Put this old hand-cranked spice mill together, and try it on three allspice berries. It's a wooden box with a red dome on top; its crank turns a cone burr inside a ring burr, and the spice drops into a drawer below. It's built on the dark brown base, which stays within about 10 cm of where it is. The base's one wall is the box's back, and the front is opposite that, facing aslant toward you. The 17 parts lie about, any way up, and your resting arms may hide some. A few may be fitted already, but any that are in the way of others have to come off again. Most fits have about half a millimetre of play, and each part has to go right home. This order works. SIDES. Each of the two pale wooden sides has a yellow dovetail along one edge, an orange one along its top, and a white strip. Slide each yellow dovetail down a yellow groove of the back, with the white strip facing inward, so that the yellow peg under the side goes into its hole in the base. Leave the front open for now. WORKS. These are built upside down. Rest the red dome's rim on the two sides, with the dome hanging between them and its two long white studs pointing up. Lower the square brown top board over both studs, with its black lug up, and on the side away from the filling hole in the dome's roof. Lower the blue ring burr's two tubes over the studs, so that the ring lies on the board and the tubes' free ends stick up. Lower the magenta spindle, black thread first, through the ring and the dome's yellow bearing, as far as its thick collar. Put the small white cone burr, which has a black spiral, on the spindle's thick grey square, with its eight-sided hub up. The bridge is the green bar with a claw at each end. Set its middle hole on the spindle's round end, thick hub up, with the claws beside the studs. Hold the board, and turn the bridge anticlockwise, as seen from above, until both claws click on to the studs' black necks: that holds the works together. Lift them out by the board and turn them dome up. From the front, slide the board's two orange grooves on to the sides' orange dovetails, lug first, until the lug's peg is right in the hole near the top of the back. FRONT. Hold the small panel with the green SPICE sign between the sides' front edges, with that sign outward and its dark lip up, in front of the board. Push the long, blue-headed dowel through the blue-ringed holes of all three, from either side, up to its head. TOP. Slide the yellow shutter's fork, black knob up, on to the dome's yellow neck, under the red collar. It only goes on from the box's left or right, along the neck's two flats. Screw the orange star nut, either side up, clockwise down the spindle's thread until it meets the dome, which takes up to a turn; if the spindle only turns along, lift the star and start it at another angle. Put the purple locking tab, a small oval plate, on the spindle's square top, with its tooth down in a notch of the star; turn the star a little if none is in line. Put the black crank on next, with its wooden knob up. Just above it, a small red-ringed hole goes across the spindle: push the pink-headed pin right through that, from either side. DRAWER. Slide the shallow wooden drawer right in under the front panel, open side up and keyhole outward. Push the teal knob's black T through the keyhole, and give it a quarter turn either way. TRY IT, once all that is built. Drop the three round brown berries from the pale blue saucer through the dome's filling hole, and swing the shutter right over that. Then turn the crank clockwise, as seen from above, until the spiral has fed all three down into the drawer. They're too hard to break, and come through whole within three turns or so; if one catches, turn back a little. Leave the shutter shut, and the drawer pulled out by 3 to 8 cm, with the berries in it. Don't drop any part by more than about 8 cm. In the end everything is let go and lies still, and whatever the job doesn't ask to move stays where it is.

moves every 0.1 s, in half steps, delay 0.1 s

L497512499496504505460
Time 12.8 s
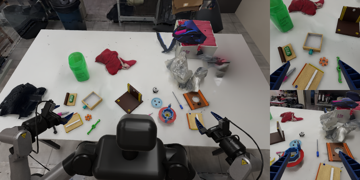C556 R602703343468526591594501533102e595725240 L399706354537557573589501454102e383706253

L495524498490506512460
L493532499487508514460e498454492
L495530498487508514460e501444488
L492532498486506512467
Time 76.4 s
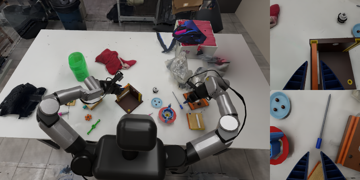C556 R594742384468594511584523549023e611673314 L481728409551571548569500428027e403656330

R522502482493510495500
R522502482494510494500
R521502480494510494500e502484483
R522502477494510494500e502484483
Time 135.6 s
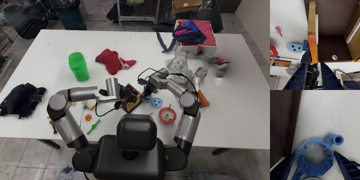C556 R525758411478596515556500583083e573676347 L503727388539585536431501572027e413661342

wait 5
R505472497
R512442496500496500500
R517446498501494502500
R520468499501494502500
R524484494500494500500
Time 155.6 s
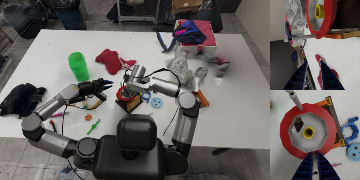C556 R496722386488596525591500543010e562656342 L463716410576542549465591475027e381677316

R503508501
R503510501
R502510504
R504512503
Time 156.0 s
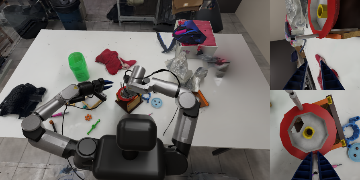C556 R496723386488596525590500543010e562657342 L463716410576542549465591475027e381677316

R501512502
R501508502
R501508502
R503510501
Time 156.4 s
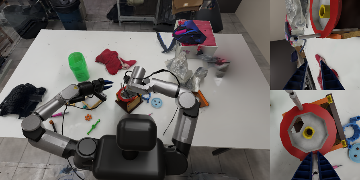C556 R496725387488596525591500542010e562657342 L463716410576542549465591475027e381677316

R502514499
R503512501
R501508502
R501508502
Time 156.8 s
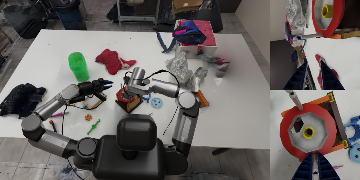C556 R496727386488596525590500543010e563658343 L463716410576542549465591475027e381677316

R501510502
R503512501
R503512501
R501510502
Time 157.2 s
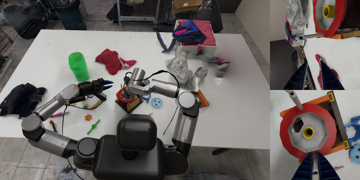C556 R496728386488596525590500543010e563658343 L463716410576542549465591475027e381677316

R501506502
hold
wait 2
R500502500500498500522
R502502499500498500522
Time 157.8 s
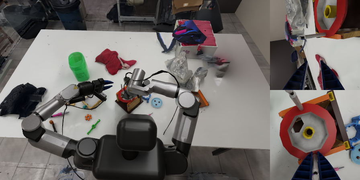C556 R496729387488596525590500543011e563659343 L463716410576542549465591475027e381677316

R502502499500500500516
hold
hold
hold
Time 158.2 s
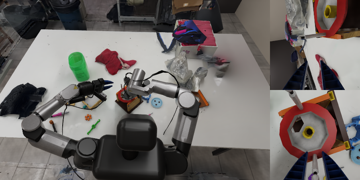C556 R496729386488596525590500543029e563659343 L463716410576542549465591475027e381677316

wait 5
R507494492
R515488485
R517484480
R514482479
R511484483
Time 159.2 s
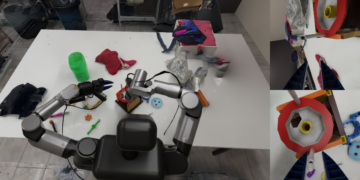C556 R499727384488596525590500543029e567658341 L463716410576542549465591475027e381677316

R518490491503502501500
R524496494
R528500497504500500500
R529502498504500500500
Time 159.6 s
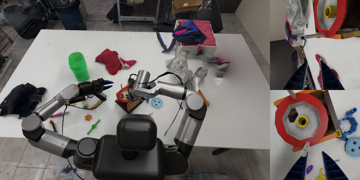C556 R503726382488596527591500542029e571656339 L463716410576542549465591475027e381677316

R530502497503502501500
R530502497503502501500
R524502499
R524506499503502501540
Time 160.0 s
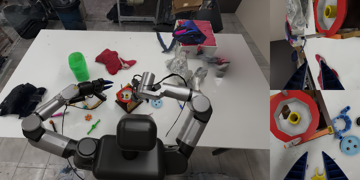C556 R509726382488595529591499541029e577656337 L463716410576542549465591475027e381677316

R526508502504502503540
R530508502503502501540
R530508502503502501521
R530508502503500501509
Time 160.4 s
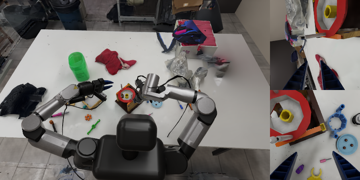C556 R514727382487594532592499540079e582657335 L463716410576542549465591475027e381677316

R530508502
R529508503503502501500
R529508503
R530508502503502501500
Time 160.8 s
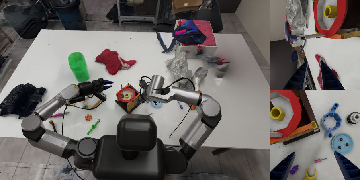C556 R520728383486593534592499540083e588658332 L463716410576542549465591475027e381677316

R529508503
R528508501503502501500e526516489
R529508503e527516488
R530508500503500501500
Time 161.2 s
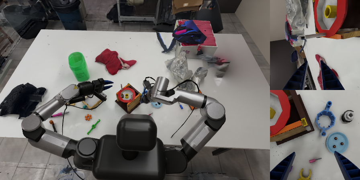C556 R525730384486592536592498539083e592660330 L463716410576542549465591475027e381677316

R529506503505500502500
R529506503
R529508503503502501500
R529508503
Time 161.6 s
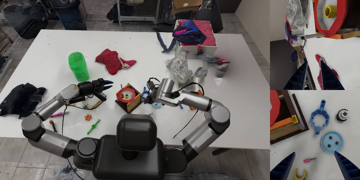C556 R531731384485591539592498539083e598662325 L463716410576542549465591475027e381677316

R530508500503502501500
R529508503
R530510500503502501500
R530508502
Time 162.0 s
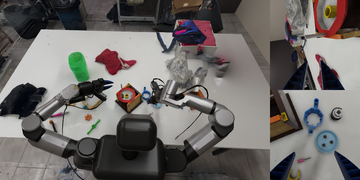C556 R537732385485590541593498537083e602663322 L463716410576542549465591475027e381677316

R530508502503502501500
R529508503
R528510501503500501500
R529508503
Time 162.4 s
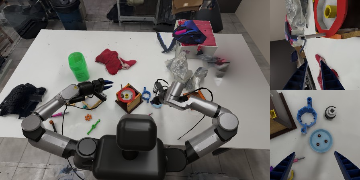C556 R543733386485589543593498537083e605664317 L463716410576542549465591475027e381677316

R530508502503502501500
R530508502
R530510500503502501500
R530508502
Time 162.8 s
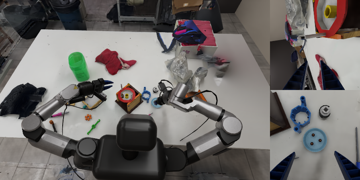C556 R549735386485588545593498536083e609665313 L463716410576542549465591475027e381677316

R530508500503502501500
R529508503
R528510501503502501500
R529508503
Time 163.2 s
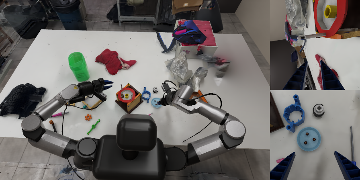C556 R554736387484587548594498535083e611666308 L463716410576542549465591475027e381677316

R530508500503502501500
R530508502
R530510502504502503500
R530508502
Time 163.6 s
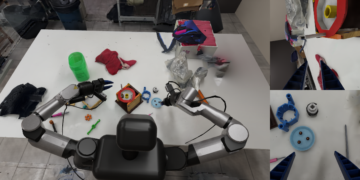C556 R560737388484585550594497534083e613667304 L463716410576542549465591475027e381677316

R532510501
R530508502501502502500
R529508503504502503500
R528508501
